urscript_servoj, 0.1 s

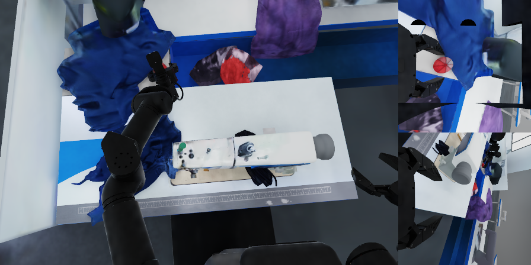R joints 42 -8 -63 -140 -13 38 68, 268 -462 156, 76 28 -59, 37 -93 4, 108. L joints 106 158 83 -43 118 11 38, 739 237 17, 63 19 -75, 32 -95 3, 76. Camera 240 121 948, 21 -3 -98, -8 -100 1
servoj([0.7406, -0.1403, -1.0934, -2.4358, -0.2337, 0.6718, 1.1867]) # right
rq_move(0) # right
servoj([1.8531, 2.7595, 1.4483, -0.7505, 2.0599, 0.1972, 0.6655]) # left
rq_move(75) # left

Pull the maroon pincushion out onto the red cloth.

servoj([1.8499, 2.7984, 1.4429, -0.6702, 2.0594, 0.2184, 0.6301]) # left
rq_move(76) # left
